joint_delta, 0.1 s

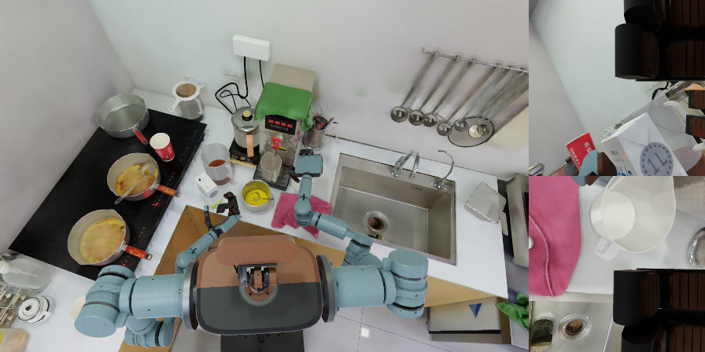R joints 132 -96 18 54 -46 -71 -98, 552 -228 156, -10 -14 -98, -80 60 0, 125, tips -78 -49 122, -116 -190 104, -91 -202 100, -14 -82 62, 5 -92 53. L joints -62 -95 -81 106 -65 -34 24, 406 175 178, 75 54 37, 59 -81 -1, 86, tips -75 65 114, -93 162 114, -70 176 111, -12 82 61, 8 92 53. Camera -99 -3 1329, 48 -3 -88, -5 -100 1

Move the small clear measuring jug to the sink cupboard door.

R507492500489505501499503r500500499l500500500 L500500500500500500500503t500500500i500500500m500500500r500500501l500500500
